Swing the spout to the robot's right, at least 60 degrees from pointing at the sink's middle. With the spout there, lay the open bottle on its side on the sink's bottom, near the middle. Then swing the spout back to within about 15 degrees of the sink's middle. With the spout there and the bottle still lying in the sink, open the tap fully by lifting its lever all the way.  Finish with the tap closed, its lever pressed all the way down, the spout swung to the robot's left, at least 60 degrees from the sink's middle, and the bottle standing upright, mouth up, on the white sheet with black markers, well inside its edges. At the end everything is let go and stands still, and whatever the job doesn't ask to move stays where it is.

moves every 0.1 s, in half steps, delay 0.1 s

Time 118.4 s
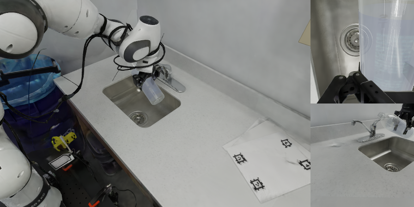C543 R493645434492596525585493552065e421534343

R632420393547542495490
R640430394547544493490
R639432400547544493490
R638428406547544491490
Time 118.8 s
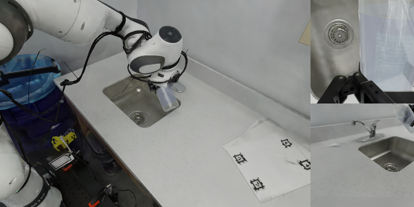C543 R514642418499589546594486530065e422532336

R640422408547544491490
R644422410547544491490
R648424411545546491490
R654426413545546491490
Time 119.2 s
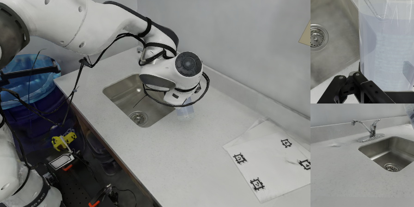C543 R530638405510579561598481508065e426532333

R659426416545544493490
R661426418547542493490
R661424418549542493490
R663422416549542493490
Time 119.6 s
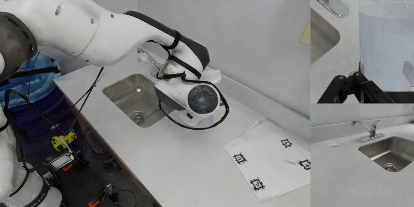C543 R554634389529563572596481478065e434536331

R664420414549542493490
R666420412549542493490
R666418412549542493490
R666418410549542493490
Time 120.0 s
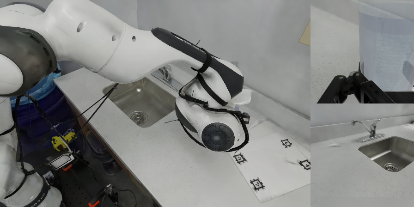C543 R575631375546547575588488454065e444542329

R666418408549542493490
R660428412545536495490
R653438415541532494490
R638456426532522497490
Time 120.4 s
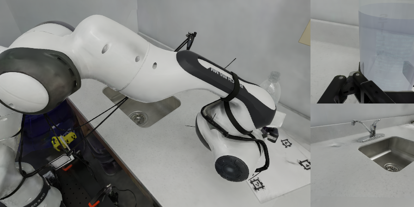C543 R593628363559534573579494439065e452549327

R625470434524514496490
R608476445518508498490
R597478452514506497490
R572464467514504497490
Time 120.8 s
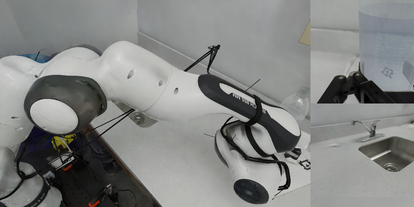C543 R606633354563531571575497434065e461559325

R550452481512502497490
R533442489512502497490
R523434492512502497490
R517432492512502499490
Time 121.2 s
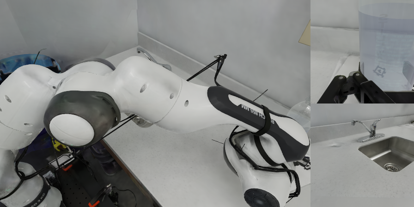C543 R611636353564530571575497434065e465564324

R515434491512502499490
R511444489510502499490
R503460490506502499490
R496480496
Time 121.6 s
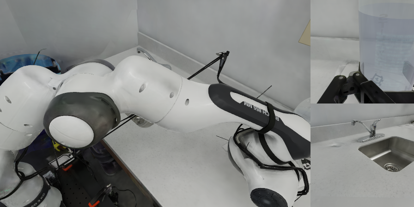C543 R614628352565526572574499433065e465564323

R492494501
R489502505
R489506507
R489506505
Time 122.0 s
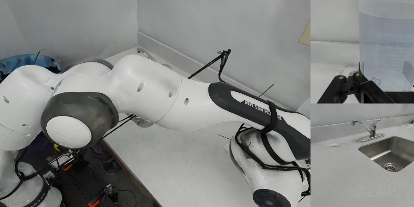C543 R614627352565525572574500433065e465564323

R492502503
R494500499
R498498498
hold
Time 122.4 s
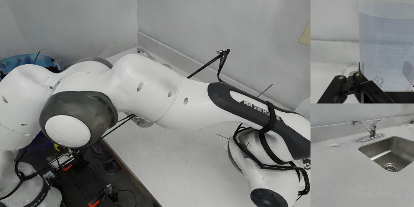C543 R612627352564526572574501433065e465563323

hold
hold
R502504498
R502502498
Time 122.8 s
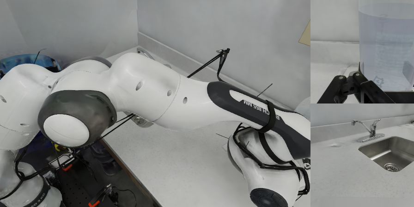C543 R612627352564526572575501433065e464563323

hold
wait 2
R504520498
R506536499502500498490
R508556499504500496490
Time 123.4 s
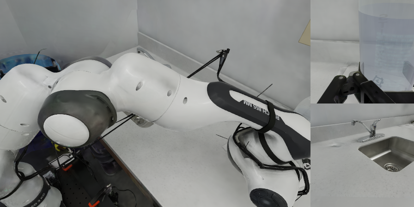C543 R612628352564526572575500434065e465563323

R512572497507500495490
R512572497507500495490
R512564499506498497490
R514546501506498497490
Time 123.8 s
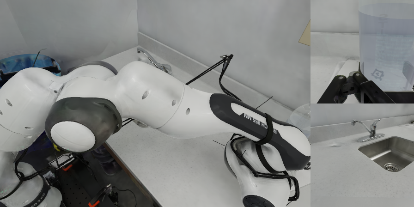C543 R612638351565525571574500433065e466566322

R516528504506498497490
R518518504505498494490
R518518504505498494490
R516514504505498494490
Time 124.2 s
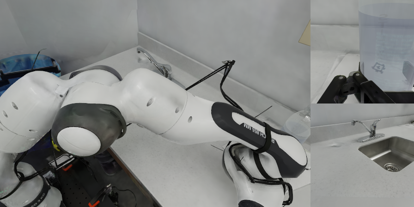C543 R611642352565525571574500433065e468568322

R516510502504498496490
R516506502504498496490
R516506502504496496490
R516506502504496496490
R516508502504496496490
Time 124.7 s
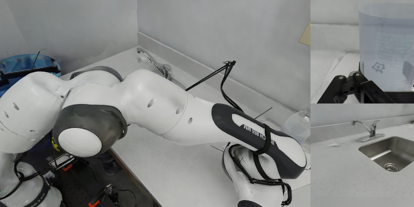C543 R612643352566524572574499433065e468569322

R514508501
R510508501
R506508501
R502508500
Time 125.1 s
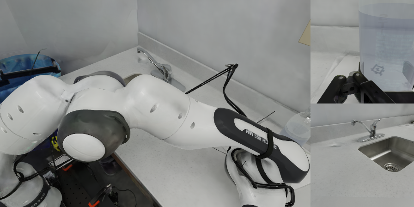C543 R614643352565521573575499434065e469572321

R500508500
R498508500
R498506500
R498506500
R496506500
R496506500
R496506500
R496506500
R496506500
R496506500500502502524
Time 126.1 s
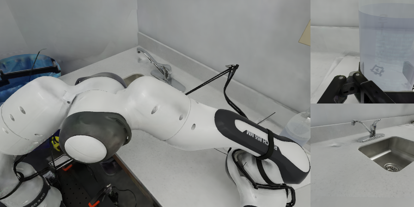C543 R614643352565521573575499434065e470572321

R496506500500502502524
R496506500500502502524
R496506500500500502517
R496508500498500502507
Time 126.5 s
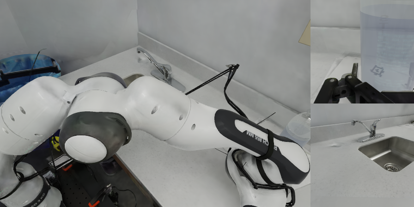C543 R614643352565521573575499434088e470572321

R496508500
R496506500
R496506500
R498504500
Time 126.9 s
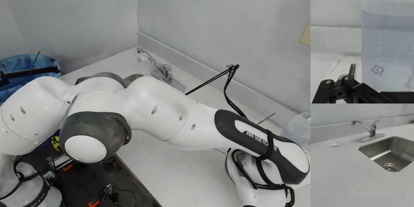C543 R614643352565521573575500434088e470572321

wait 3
R487498491
R478494478
R465492466
R456486455
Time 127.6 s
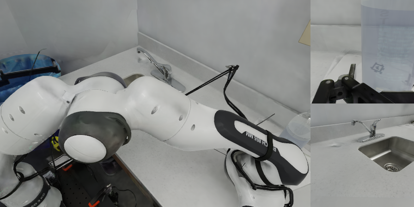C543 R613644350565522572574501433088e469571321

R442476442
R431468433
R417456423
R408448418500494496500
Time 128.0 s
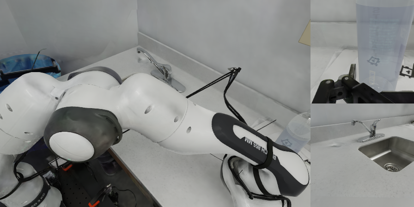C543 R607643341566523571573501432088e466565318

R411450427502494496500
R418452439502494496500
R439464466500494496500
R457476486500494496500
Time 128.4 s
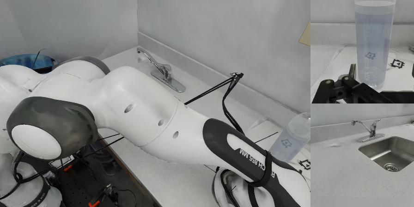C543 R597637330567523571573501431088e460557314

R472484499500494496500
R481490504500494496500
R486492503500494496500
R488490503500494496500
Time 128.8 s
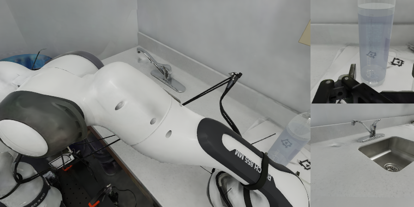C543 R596637330566523571573501432088e459554314

R490490501500496496500
R494490497
R497494494
R498496496
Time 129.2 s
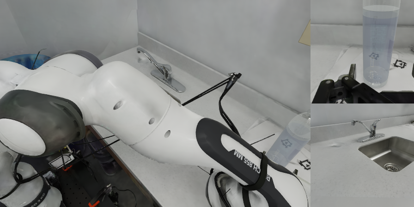C543 R594635331565522573574500433088e458554314

hold
hold
hold
hold
